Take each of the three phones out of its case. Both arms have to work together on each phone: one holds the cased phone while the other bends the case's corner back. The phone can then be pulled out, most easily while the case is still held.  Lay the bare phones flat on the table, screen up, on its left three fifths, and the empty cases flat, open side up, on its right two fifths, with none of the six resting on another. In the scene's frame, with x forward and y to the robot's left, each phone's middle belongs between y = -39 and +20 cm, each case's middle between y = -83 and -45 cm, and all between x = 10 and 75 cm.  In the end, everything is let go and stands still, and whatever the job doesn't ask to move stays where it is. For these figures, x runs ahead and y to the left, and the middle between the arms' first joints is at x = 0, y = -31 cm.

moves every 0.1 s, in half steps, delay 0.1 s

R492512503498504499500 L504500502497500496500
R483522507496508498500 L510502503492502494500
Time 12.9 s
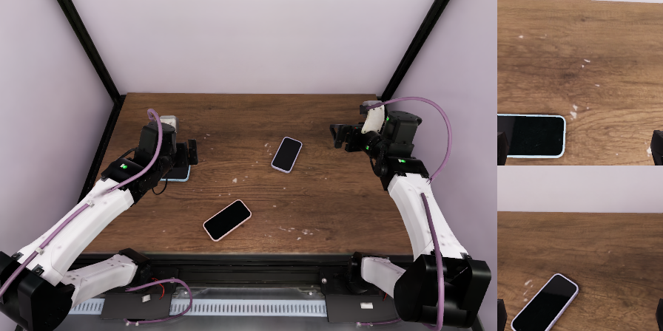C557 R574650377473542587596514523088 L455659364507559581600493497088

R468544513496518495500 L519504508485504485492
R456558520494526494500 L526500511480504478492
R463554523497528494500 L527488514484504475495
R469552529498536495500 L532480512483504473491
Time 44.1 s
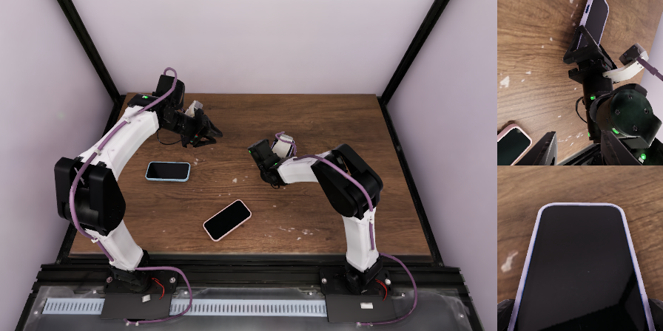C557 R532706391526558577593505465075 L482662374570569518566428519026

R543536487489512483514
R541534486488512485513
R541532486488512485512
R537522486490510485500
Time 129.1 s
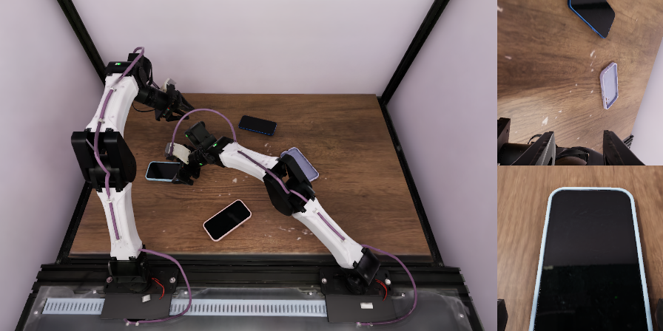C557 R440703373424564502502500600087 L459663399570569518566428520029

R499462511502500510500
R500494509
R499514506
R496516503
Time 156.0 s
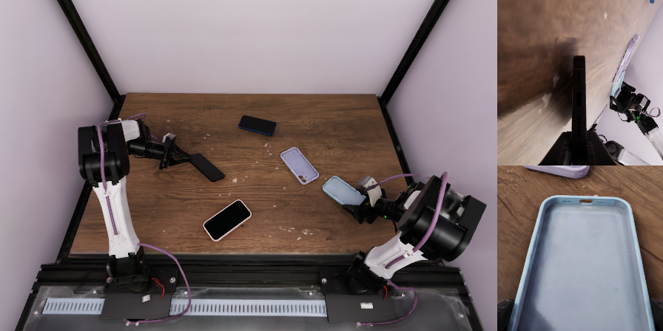C557 R590708348445560558570495571076 L453703383590543504539416537008

R500504496 L499496502
R500504496 L499496502
L499496502
L499496502
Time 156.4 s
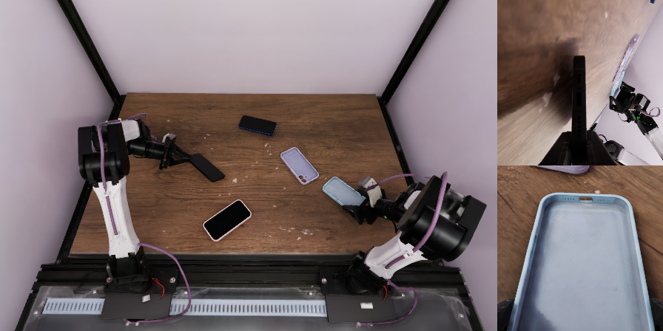C557 R590708347446561557570496571076 L453703383590543503539416537008

L499496502
R500500500 L499496502
L499496502
R500492500500498500514 L499498502503500504514
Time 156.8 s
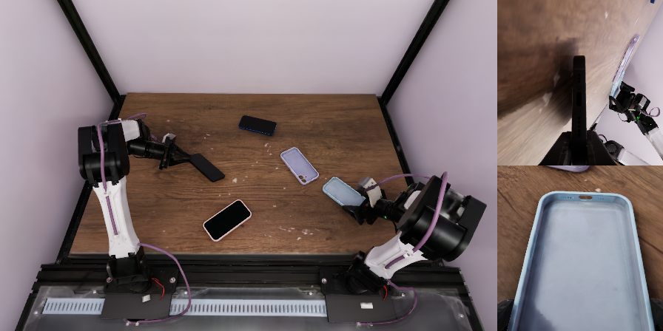C557 R590708347446562557570496571076 L453703383590543503539416537008

R500486500500500500512 L499498502503500504514
R505466498503500499509 L496500503502500513525
R512444504507500499500 L498498504502500517513
R519422503510500498500 L497500505503500529513
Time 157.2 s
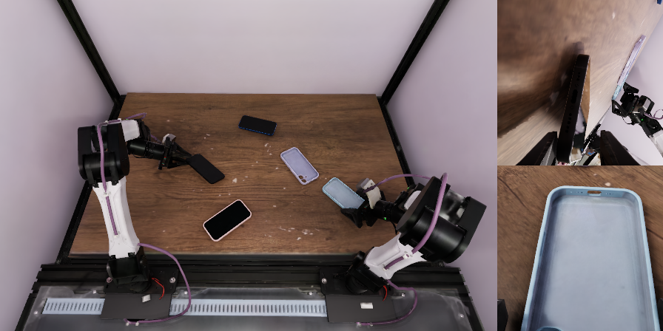C557 R589707344445564554570499571087 L452704382588548503544418538032

R521408507510500498500 L497504505501500537506
R520402506510498498500 L489510503500500538508
R512404502507498499500 L478512502499498536505
R488410501502494501500 L461504502498498526500
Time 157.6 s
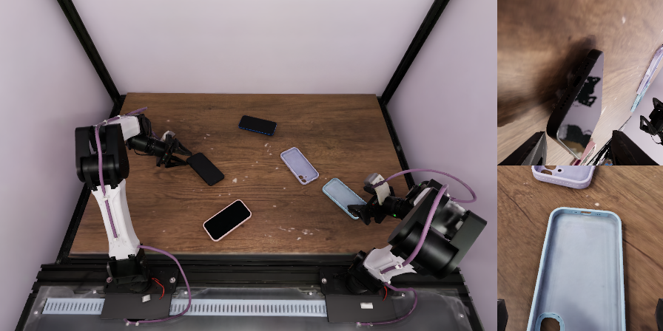C557 R592697344447564556570496571087 L451703382579561502556426536041

R467414503497494501500 L450496501498498517500
R442424508496490500489 L459484496501502512500
R424434512491490500489 L463472497504504509500
R421442517488492501493 L477466492507508508500
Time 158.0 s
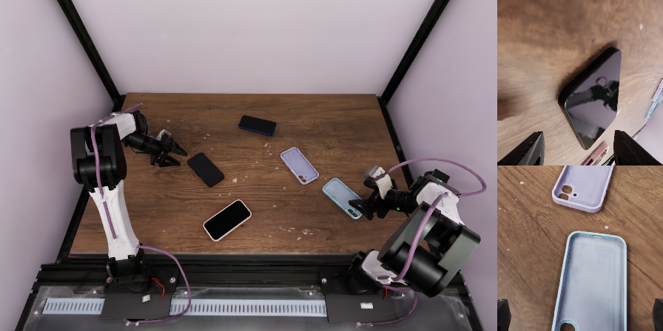C557 R584686343444566550565497576077 L445703382573568502563432537042

R423446521487496500491 L494466486511514508505
R428446525489498499491 L503470481515518510505
R426446529489500499494 L510476476519520512500
R447454528494504499500 L510488476512516511500
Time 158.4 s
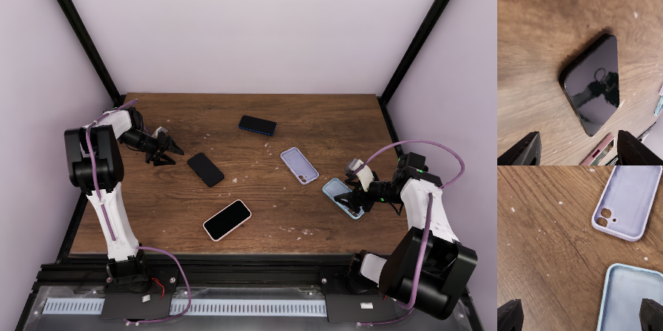C557 R570681342442571539558503581068 L444697380570572503568433529046

R446452530494504499491 L520500467512520511500
R440450532494504499491 L522508466513522514500
R423442534496500498494 L525512461517526516500
R439446534500502500500 L519508476518520514500
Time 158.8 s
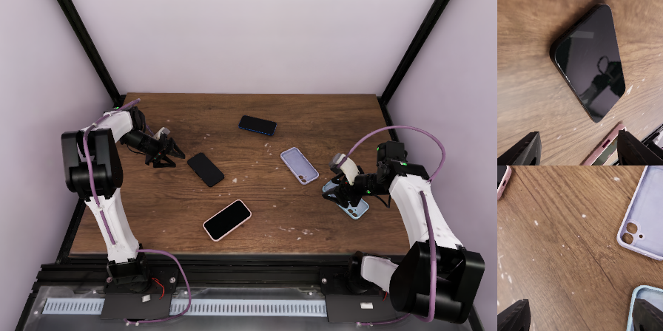C557 R562679343442575531556508583059 L446696374566575499573436522046

R440448536497504501491 L518506483522522514508
R437448539497502501491 L518508483525522513508
R417444538496498500494 L521510473524524515505
R431448532 L519510481521520511500
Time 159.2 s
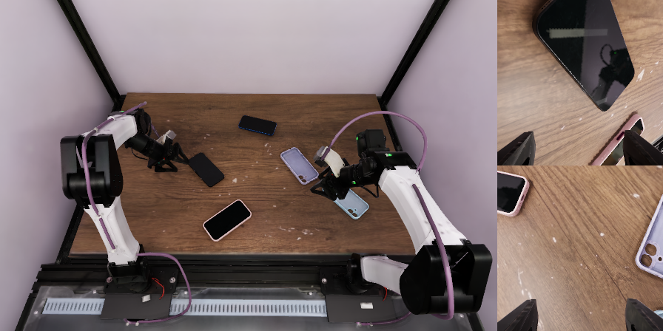C557 R550674344443579523551512585050 L450696368560580499580440508054

R431448532496502503490 L519506485523520512505
R430448531496500503491 L519508485526522511505
R411442532495496502494 L523512474527524514500
R426450529 L520510483524520510500
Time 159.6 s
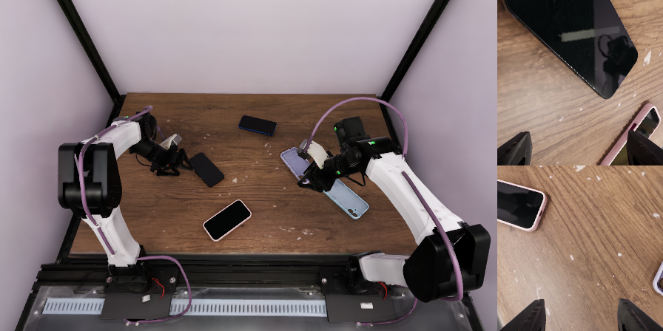C557 R541670346444581517549516586041 L452696363556583500583444496058

R427450527498500504491 L519508485526520511505
R423450525495500504491 L520508488527520512505
R405442527494496503494 L526512477529524513500
R422450524497496505500 L521508486524518510500
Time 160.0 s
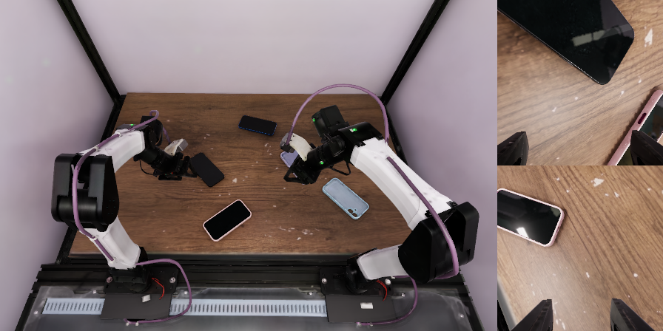C557 R531666347445583510546520587033 L455696358552586503585450483063

R428454521497498505493 L525508482531522510505
R430454517495498504493 L529510475536526512505
R434454517499498506495 L541510456543532513507
R444460516501498507500 L546504456550534513505
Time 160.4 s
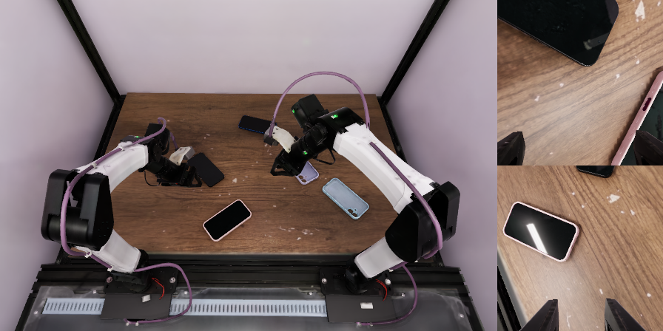C557 R519662349447585503542524587026 L460697349547588509584459464069

R469470511503502508500 L546500463553532510507
R479470514504502509500 L546502465554530508505
R478470516506502510500 L548502464554528506507
R477470517508502511500 L550500465554526504505
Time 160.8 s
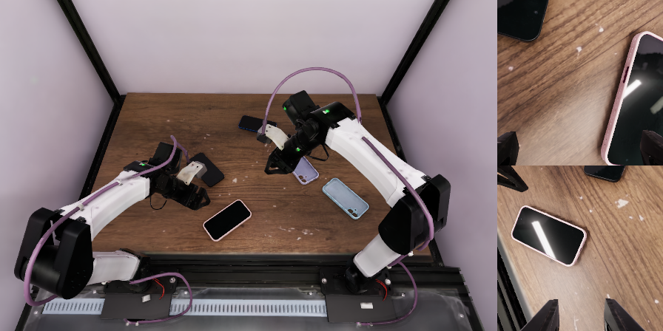C557 R518662348448585500543526587025 L467696337546586521576473441077

R476472519508502511500 L537500490542516502500
R476472519510502512500 L534498495538510500505
R477474517509500509500 L532498499533506497500
R480480512507500508500 L534500486533508497500
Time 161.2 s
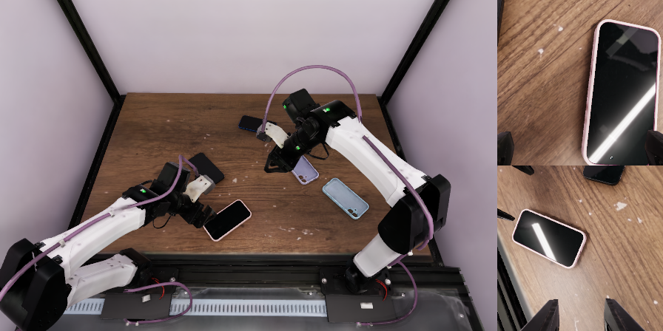C557 R518660349447585502544525586025 L471697331548583530569486429083

R485486508505498507500 L531496494528506494500
R491494504503500506500 L527492505523502494505
R495498502 L523496508521500495505
L524498501519500494500
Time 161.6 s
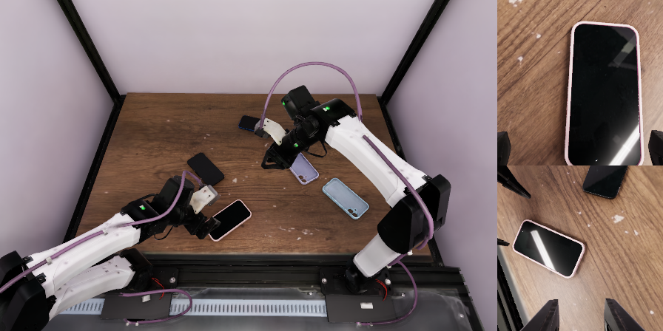C557 R516658351444583505543524587025 L475697327550578536564495423088

R500502496 L522498500517500493500
R503504495 L522496505517500493500
R503504495 L520494509514498494500
R503506495 L521496507514498494500
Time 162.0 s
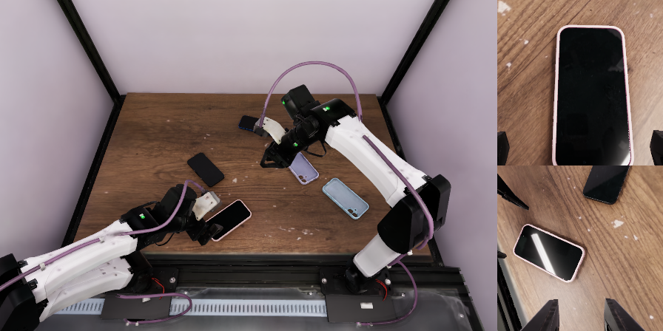C557 R515658351443582505543524587025 L477697324553575539561499421088

R505506496 L520496506513498493500
R505506496 L518496509510498494500
R505504496 L514496512508496493500
R504500497 L514496516507496495500
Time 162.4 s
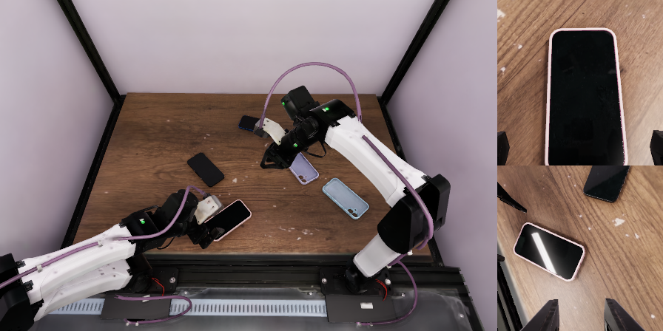C557 R515659351444582504543525587025 L478697323553574541560501420088

R504498497 L513496514506496494500
R501496498 L513496514505498496500
L513496514505498496500
L512498511505498496500
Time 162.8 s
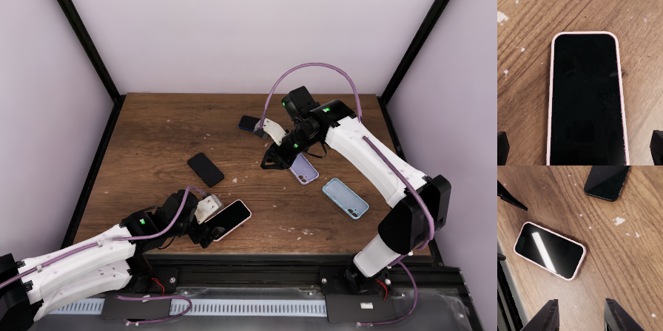C557 R515658350443582504543525587025 L478696324554573542561501420088

L509498509
L506496506
L503496504
hold
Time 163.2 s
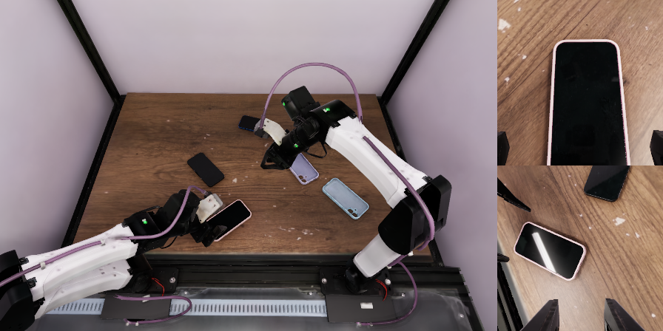C557 R515658350443582504543525587025 L479696325555571544561502421088

hold
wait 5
L503516499
L509530500
L515548501
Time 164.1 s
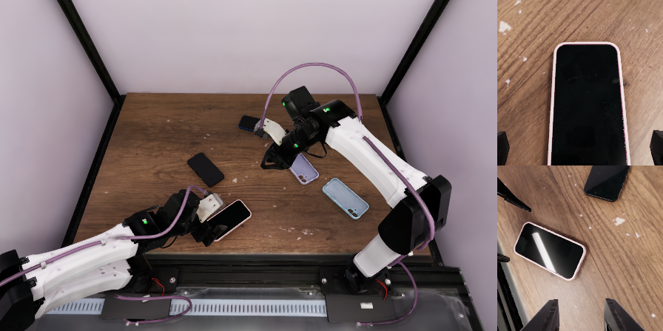C557 R515658350443582504543525587025 L479698325554572543561502421088

L521550502
L523530508503498495500
L524518510507496490500
L524508515508496489500
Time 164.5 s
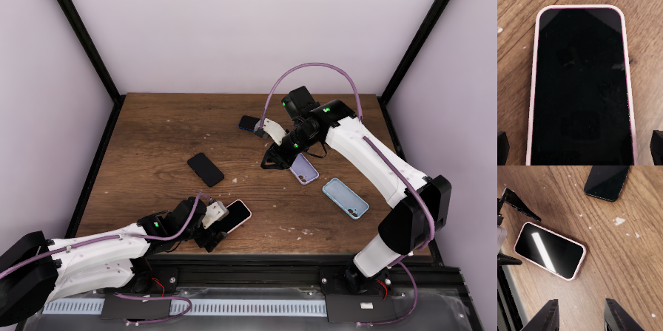C557 R515658350443582504543525587025 L480707324551575541561501421088

L519512510507498490500
L515510510506498494500
L514504507506500492500
L512504507506500492500
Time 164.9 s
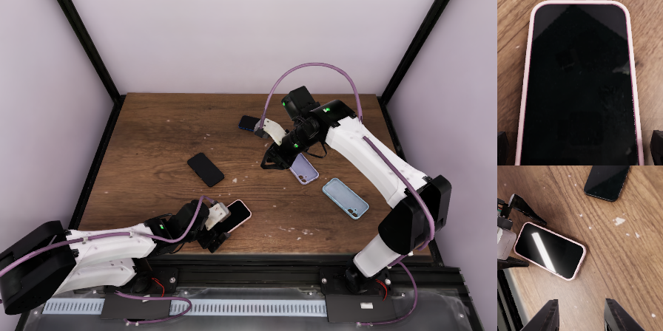C557 R515658350443582504543525587025 L481711324552574542562502421088

L509506505506500494500
L509510505505500496500
L509506505
L504506502
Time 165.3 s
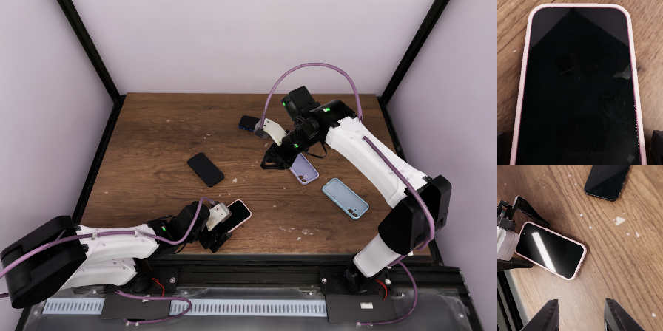C557 R515658350444582504543525587025 L483712325554572544562502422088

L498508499
L497508496
L496508495
L496508495
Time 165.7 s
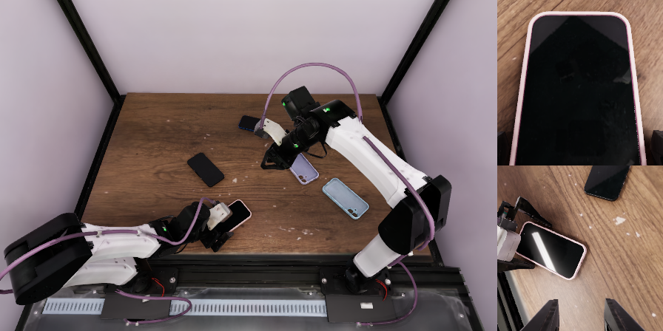C557 R516658350444582504543525587025 L483712326555571545562502422088

L496508495
L496508495
L496508495
L494508494
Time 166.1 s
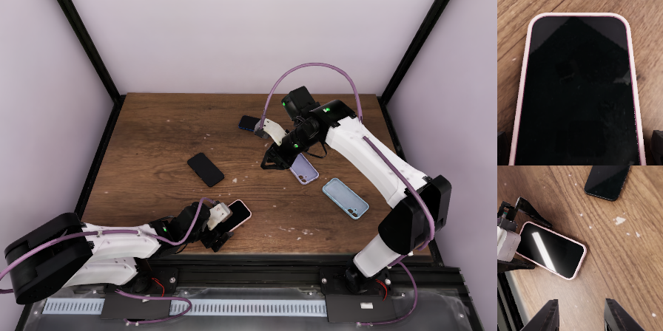C557 R515658350444582504543525587025 L484712326555570545562502422088

L494508494
L493508496
L493508496
L494508494
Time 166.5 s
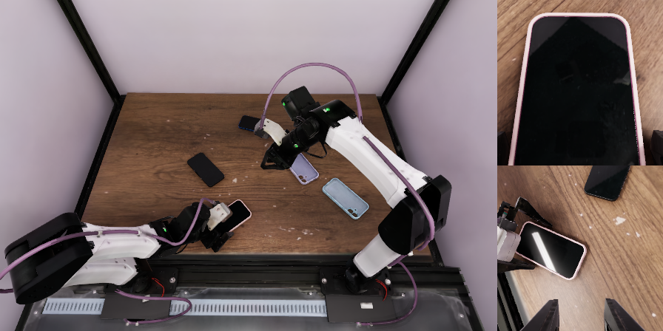C557 R515658350444582504543525587025 L484712326555570545562502422088

L494508494
L495508497
L494512494
L492514494
L492514494
L492514494
L492514494495500504500
L492514494495500504500
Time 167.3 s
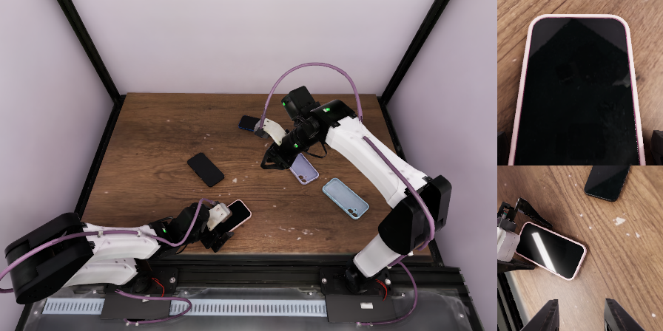C557 R515658350443582504543525587025 L484712326556569546562502422088

L492514494495500504500
L492514494495500504500
L492514494494500506500
L490514493494500506500
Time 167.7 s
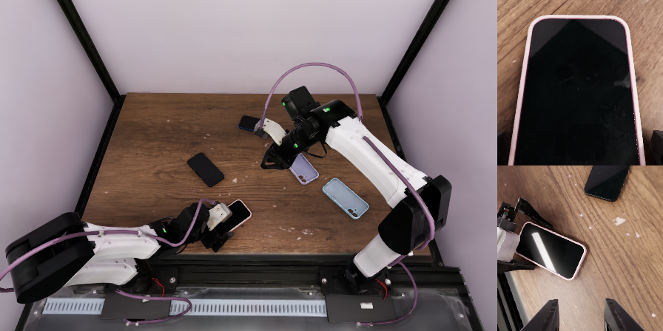C557 R515658350443582504543525587025 L484712326556569546562502422088

L490514493494500506500
L490514493494500506500
L490514493494500506500
L490514493494500506500
L492514494494500506500
L492514494494500506471
L492514494494500506471
L492512494495500504481
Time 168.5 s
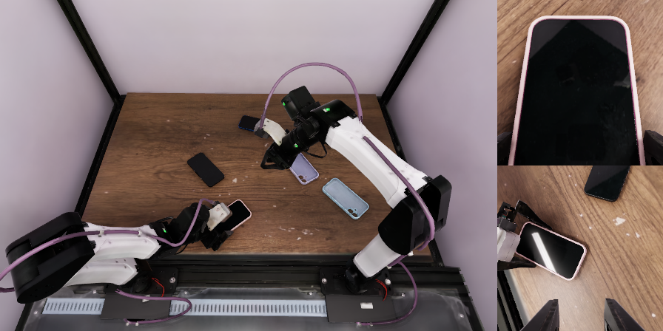C557 R515658350443582504543525587025 L484712326556569546562502422075

L492512494495500504485
L492512494495500504485
L492512494495500504485
L492500494495500504490
L492486494495500504490
L492466498499504506490
L494442506503508506490
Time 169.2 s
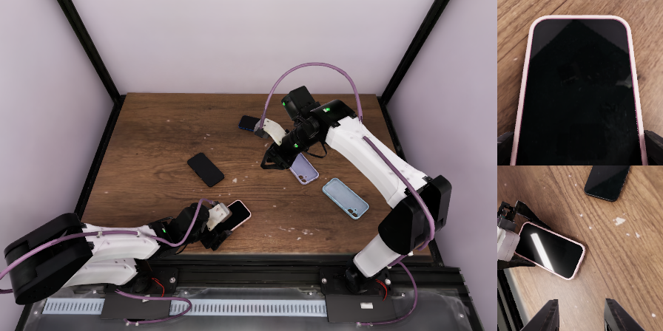C557 R515658350443582504543525587025 L482712325554571545562502422075

L500430521515516506490
L512420538528524503490
L522416552538532500490
L530412563548538496490
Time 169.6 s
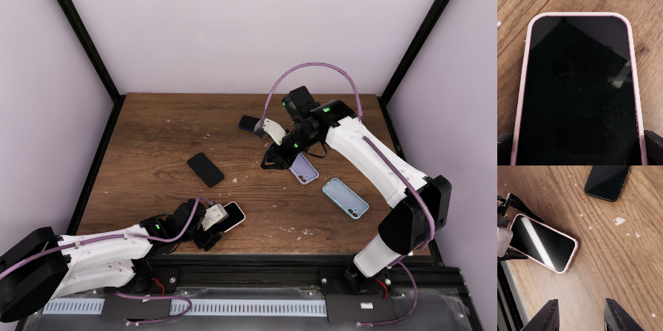C557 R515658350443582504543525587025 L478710325550576542555510417075

L535406571555544495490
L540400578561546492490
L545392582564548491490
L547388586567548488490
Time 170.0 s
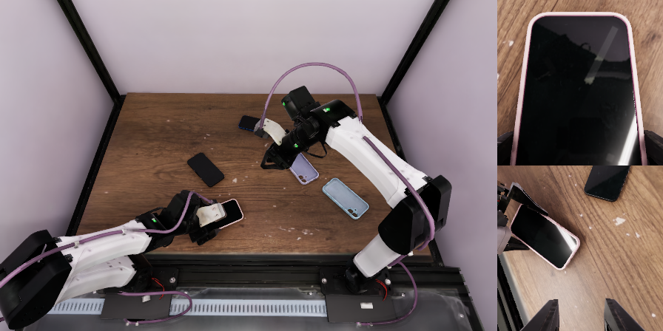C557 R515658350443582504543525587025 L476709329552575541540521411075

L547380591570550487490
L550384581561538483490
L553378584564540482490
L555382572558530476490
